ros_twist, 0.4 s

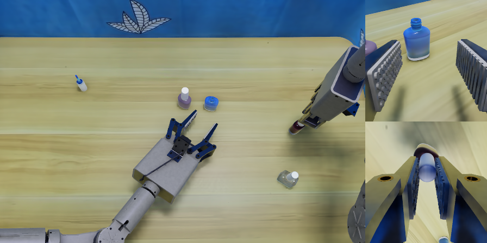R 514 -333 105, 0 0 -100, -87 49 0, 13. L 518 -114 47, 77 -54 -33, -57 -82 0, 46. Camera 271 -55 777, 33 -2 -95, -1 -100 2

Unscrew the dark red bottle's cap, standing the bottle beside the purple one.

right_twist: {linear: {x: -0.025, y: 0.207, z: 0.069}, angular: {x: 0.02, y: 0.00, z: 0.39}}
right_gripper: {position: 0.000}
left_twist: {linear: {x: -0.008, y: -0.009, z: 0.001}, angular: {x: 0.00, y: 0.01, z: -0.04}}
left_gripper: {position: 0.048}
